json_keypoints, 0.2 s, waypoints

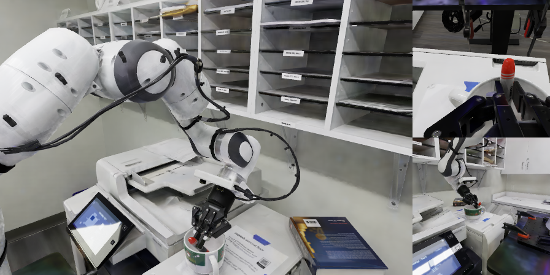R 455 -24 78, -78 -3 -63, -2 100 -2, 17. Camera 7 -466 595, 70 64 -32, 67 -74 -1
{"arm": {"points": [548.3, -20.4, 153.3, 455.3, -42.5, 78.5, 454.6, -5.4, 77.6]}}

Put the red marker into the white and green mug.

{"arm": {"points": [548.4, -21.1, 154.4, 454.6, -50.0, 79.7, 454.3, 7.3, 79.9]}}
